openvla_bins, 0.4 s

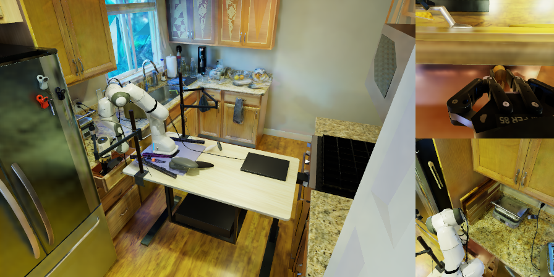R -777 292 1937, -12 82 56, -38 48 -79, 24. Camera 1090, 0 -86 -50

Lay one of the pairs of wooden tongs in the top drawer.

127 132 131 129 126 129 1
